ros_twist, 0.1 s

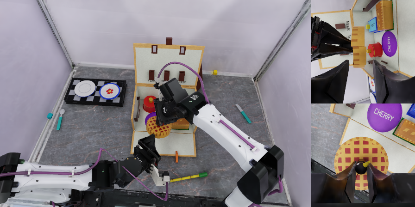R 287 -9 208, 36 42 -83, 46 -86 -24, 20. L 197 12 199, 72 -62 -30, -32 9 -94, 43. Camera -83 -12 884, 55 3 -83, 8 -100 2

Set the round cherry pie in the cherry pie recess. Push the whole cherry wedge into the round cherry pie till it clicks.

right_twist: {linear: {x: 0.000, y: 0.000, z: 0.000}, angular: {x: 0.00, y: 0.00, z: 0.00}}
right_gripper: {position: 0.000}
left_twist: {linear: {x: 0.000, y: 0.000, z: 0.000}, angular: {x: 0.00, y: 0.00, z: 0.00}}
left_gripper: {position: 0.043}
